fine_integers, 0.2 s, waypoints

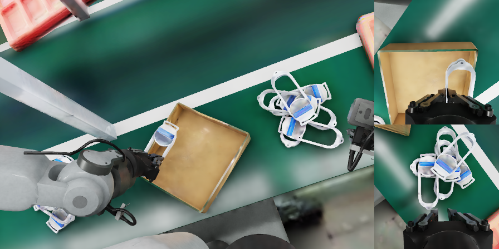R 205 -477 108, 29 0 -96, 77 -59 23, 21. L 281 -44 94, 23 -25 -94, 75 67 1, 5. Camera 70 -241 865, 33 14 -93, -28 -93 -23
20544,-47750,10767,26629,13516,3886,2082,28144,-4385,9447,11519,25723,-1895,509

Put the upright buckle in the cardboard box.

20539,-47774,10771,26642,13506,3902,1958,28142,-4590,9265,11545,25695,-1937,0
